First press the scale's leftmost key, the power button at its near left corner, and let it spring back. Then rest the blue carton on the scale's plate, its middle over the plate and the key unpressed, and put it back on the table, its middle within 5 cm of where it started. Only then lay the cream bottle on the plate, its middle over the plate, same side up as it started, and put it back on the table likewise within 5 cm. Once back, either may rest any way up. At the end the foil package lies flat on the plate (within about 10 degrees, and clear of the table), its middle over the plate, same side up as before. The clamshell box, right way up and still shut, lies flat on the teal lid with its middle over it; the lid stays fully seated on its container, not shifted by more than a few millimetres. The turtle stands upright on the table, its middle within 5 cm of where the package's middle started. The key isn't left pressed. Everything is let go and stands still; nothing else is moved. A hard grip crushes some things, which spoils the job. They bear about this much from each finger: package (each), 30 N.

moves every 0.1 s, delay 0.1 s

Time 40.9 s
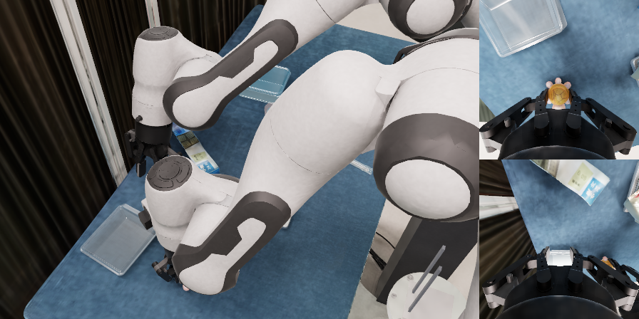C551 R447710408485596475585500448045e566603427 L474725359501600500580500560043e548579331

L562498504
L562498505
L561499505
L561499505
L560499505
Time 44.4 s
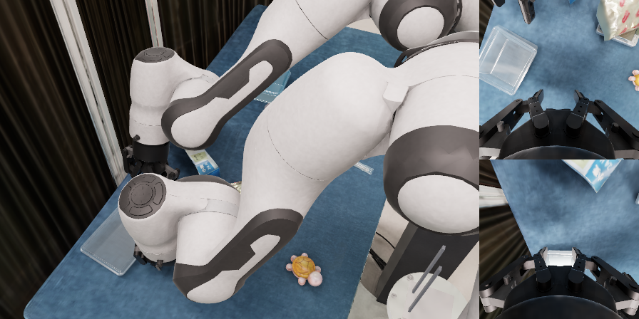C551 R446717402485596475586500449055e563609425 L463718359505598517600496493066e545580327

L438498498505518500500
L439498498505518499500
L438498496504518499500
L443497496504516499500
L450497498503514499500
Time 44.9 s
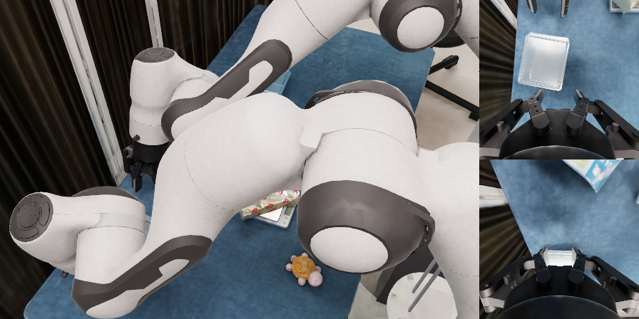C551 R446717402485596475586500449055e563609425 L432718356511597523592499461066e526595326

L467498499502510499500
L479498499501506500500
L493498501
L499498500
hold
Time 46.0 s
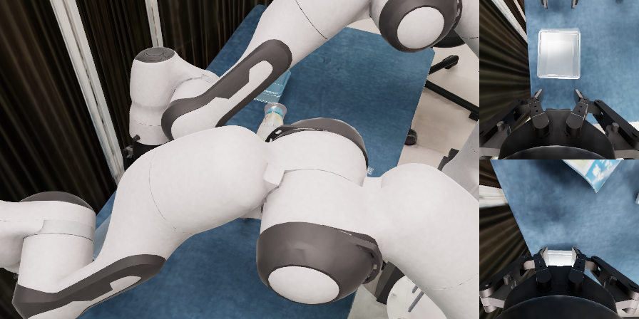C551 R446717402485596475586500449055e562609424 L419717356515596525586500449066e517607324

hold
R498511497 L502510505500500499489
R495522494 L504521510500501499489
R492532491 L504531513500501500492
R491532491 L502533512
R492518493 L503519509
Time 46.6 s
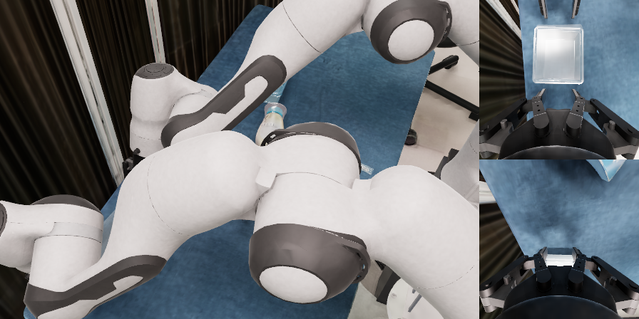C551 R445726399486596475586499449055e560614423 L421726360516596524586499448055e516610326

R493507493 L504508508
R492500492 L504500509
R493501492 L505500510
R495502496 L503501506
R497501495 L503501506
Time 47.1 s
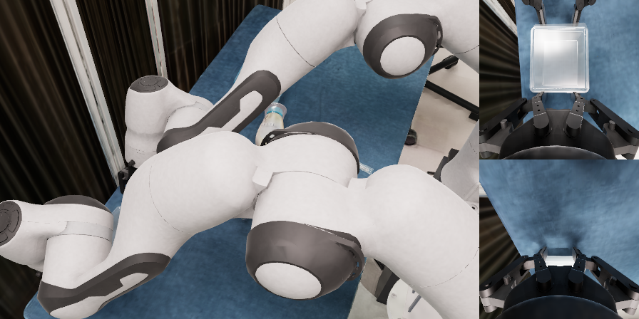C551 R442730396486596475586500449055e558619422 L422730362515596524586499449055e515611327

R498501495 L504501506
R498501495 L504501506
R498501495 L504501506
R498501495 L504501506
R498501495 L504501506
R498501495 L504501506
R498501495 L504501506
R498501495 L504501506
R498501495 L504501505
R498501495 L504501506
R498501495 L504501506
R498489496 L503489505
R498478496 L503478505
R501461500 L506461508
R504453503 L509454511
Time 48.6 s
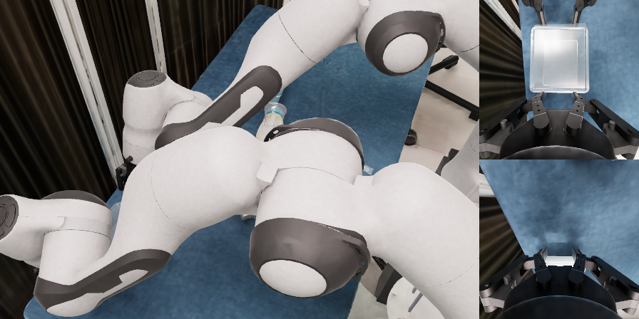C551 R442724397485596475586500449055e559617422 L422724363514596524586500449055e517608327

R513464516 L519465524501499499500
R519477526499499500500 L526479534
R525494536 L532496544500498499500
R525498539499498501500 L532500546
R526499538 L533501545501498499500
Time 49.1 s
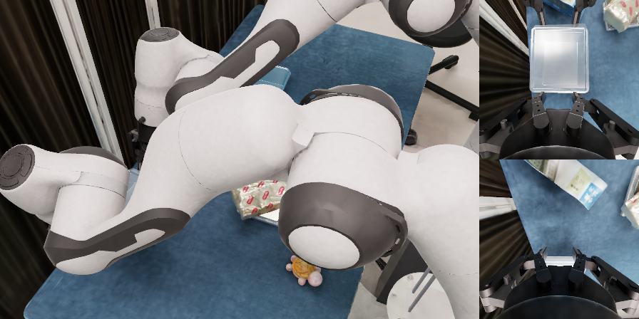C551 R451711411487596476587499450055e567602428 L431711377515596524587499450055e525598330

R525499537499498501500 L533500544
R525498538 L532500545501498500500
R525499539499498501500 L532500546
R525499539499498501500 L533500545501498500500
R525498537499498501500 L532500544
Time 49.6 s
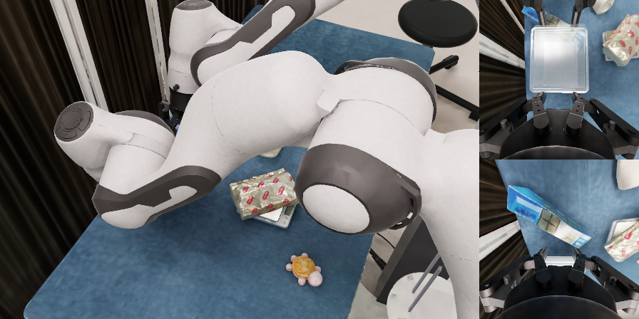C551 R465711434487596475588499453055e575593438 L447711399514596525588499453055e532594337

R524498537499498501500 L531500544501498500500
R525498538499498501500 L532500545500498500500
R525499538 L532500545500498500500
R525499537499498501500 L532500544500498500500
R523498537499497501500 L531500544501498500500
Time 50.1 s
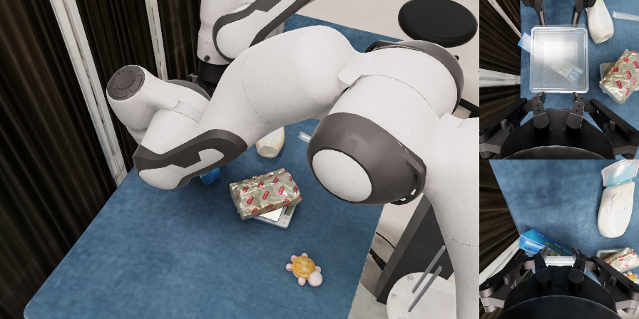C551 R479711456488596475590500456055e583588445 L462711421513596525590499456055e538593344

R524498538e510495508 L531501545501498500500
R524498538499498500500e509496508 L531501545
R524498538 L530501545500498500500
R523499538499498500500 L530500545
R524500539 L531501546500498499500
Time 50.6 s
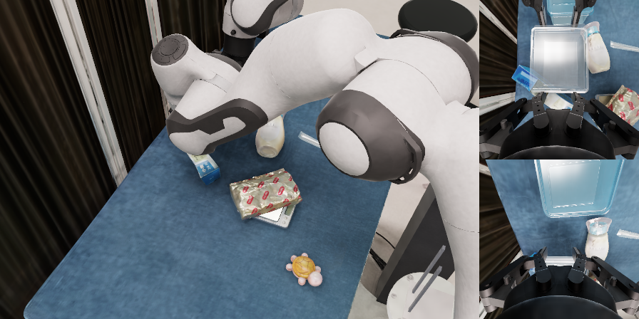C551 R493711478488596474591500459055e590586450 L478711442512596526591500460055e543595352

R524499539499498500500 L531501546
R523498538499497500500 L529501545501498500500
R523498539 L530500545
R524500540499498500500 L530500546500498500500
R523501540500497500500 L530500546500498500500
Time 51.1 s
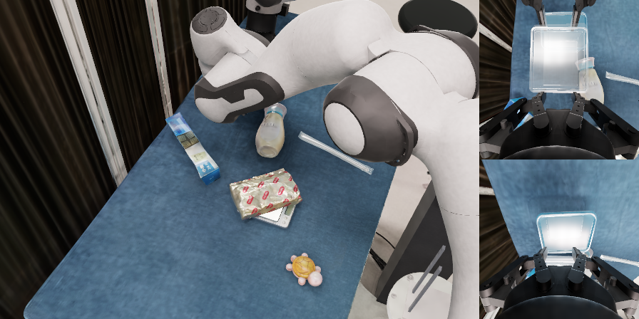C551 R508710501489596473592500462055e595586457 L493711465511596527593499462055e548601361

R522501540 L529500546500498500500
R519502533 L525502539
R515505527499498500500 L521504533500499500500
R505511512 L510510518
R498514501 L503513508
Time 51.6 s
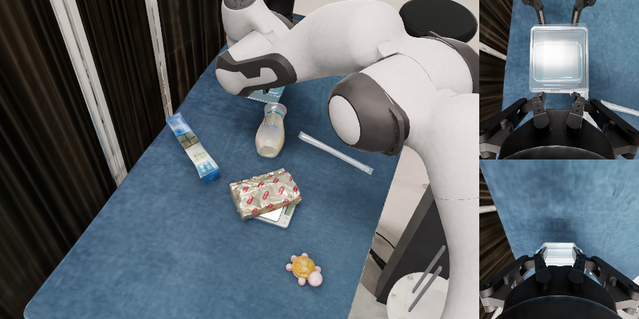C551 R519712520489596473594500465055e598589464 L506712483511596527594499465055e552609369

R495511494 L499510501
R496507496 L500505503
R499501500 L501500502
R500500502 L501499500
R501500505 L499499496
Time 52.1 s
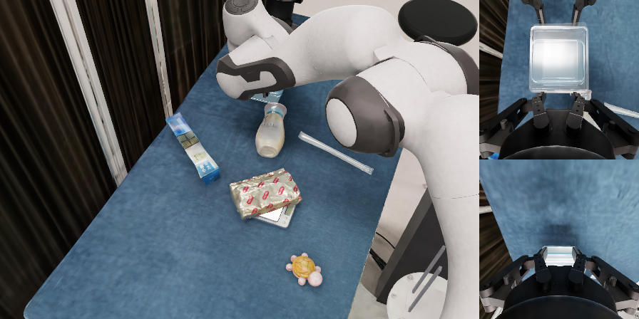C551 R519715520490596473594500465055e596591465 L506716483510596526594499465055e552611370

R502501508 L498499493
R502501506 L498500494
R500501502
hold
hold
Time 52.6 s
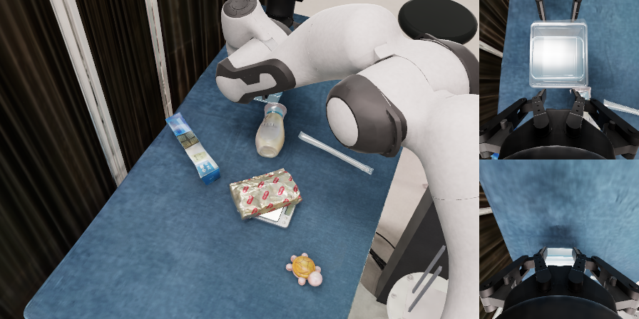C551 R520715522489596473594500465055e597591466 L505716481510596526594499465055e552610369

hold
hold
R501490505 L498490497
R502479509 L496479493
R504467511 L495467490
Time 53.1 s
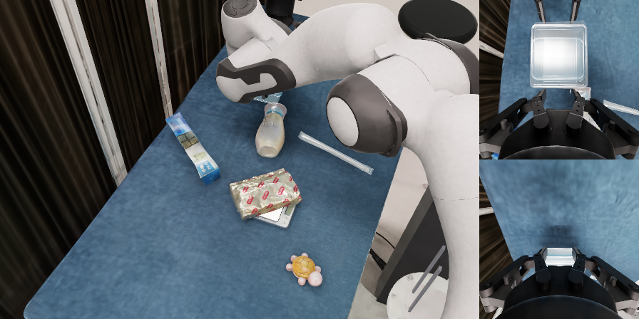C551 R520713523490596473594500465055e597591466 L505714481510596527594500465055e552608368

R505464508 L497464489
R506468511 L496468485
R507471517 L494471480
R508476521 L492477477
R508480519 L493481480
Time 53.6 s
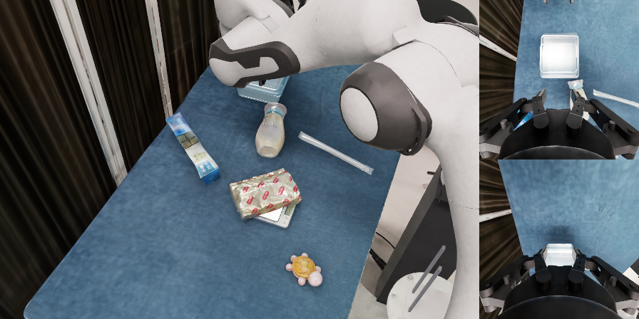C551 R522697530490596473594500465055e601587464 L501697474510596527594500465055e553598362

R504491508 L498492490
L501499497
R499503499 L501502500
hold
hold
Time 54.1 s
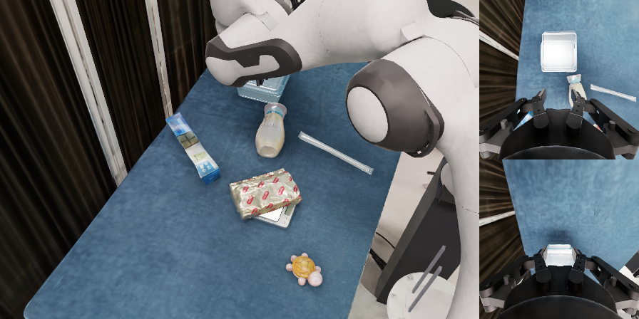C551 R524693533490596473594500465055e602587465 L500694470511596527594499465055e554594358

hold
hold
hold
hold
hold
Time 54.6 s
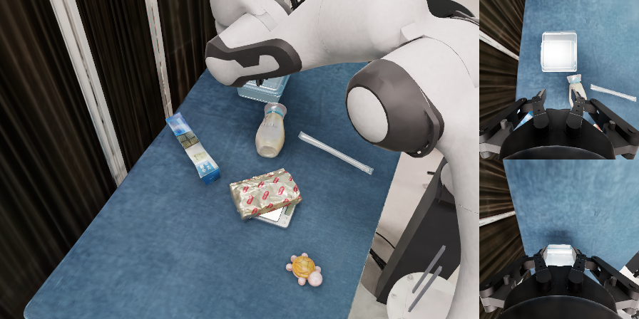C551 R524693533490596473594500465055e602587465 L500694470511596527594500465055e554594358

hold
hold
hold
hold
hold
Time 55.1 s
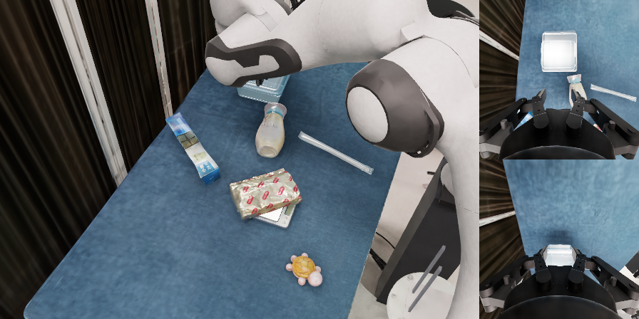C551 R524693533490596473594500465055e602587465 L500694470511596527594500465055e554594358

hold
hold
hold
hold
hold
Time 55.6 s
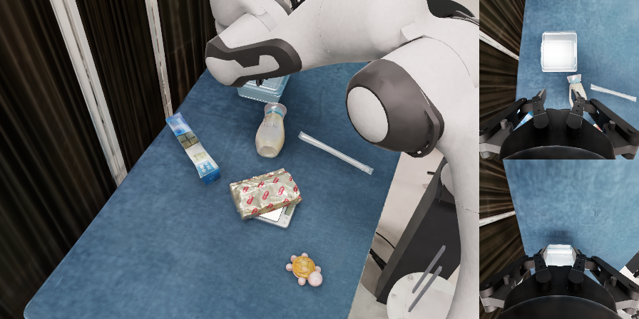C551 R524693533490596473594500465055e602587465 L500694470511596527594500465055e554594358

done
